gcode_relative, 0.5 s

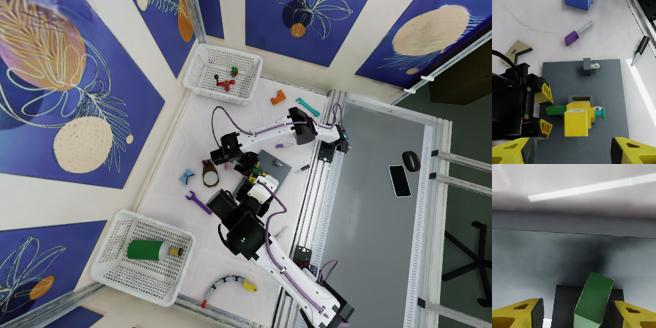R 315 -41 52, -42 15 -89, -24 -97 -5, 34. L 270 38 255, -14 -72 -68, -96 26 -7, 43. Camera 293 115 847, 8 -22 -97, -95 -31 -1

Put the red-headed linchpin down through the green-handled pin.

T1 G91 G1 X0.3 Y-0.6 Z0.1 A0.0 B0.0 C-0.4 S35.3
T2 G91 G1 X0.1 Y54.6 Z-26.0 A19.3 B-5.5 C-0.7 S42.8
